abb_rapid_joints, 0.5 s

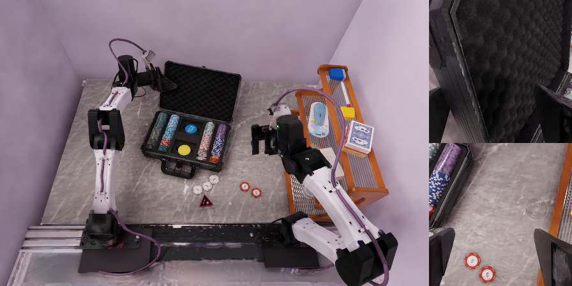R joints 22 55 50 -31 8 6, 279 -216 212, 80 17 -57, 20 -98 0, 86. L joints -2 154 131 3 64 -14, 626 142 120, 40 -90 -14, -74 -42 53, 86. Camera -187 -1 951, 52 -4 -85, -1 -100 4
T_ROB_R: MoveAbsJ [21.7,54.8,49.8,-30.7,8.2,5.8], vmax, fine, tool0;
T_ROB_R: g_MoveTo 85.9;
T_ROB_L: MoveAbsJ [-1.8,154.5,131.3,2.7,63.7,-13.7], vmax, fine, tool0;
T_ROB_L: g_MoveTo 86.0;

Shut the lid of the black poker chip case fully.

T_ROB_R: g_MoveTo 86.0;
T_ROB_L: MoveAbsJ [-1.9,149.3,128.6,1.3,66.5,-7.9], vmax, fine, tool0;
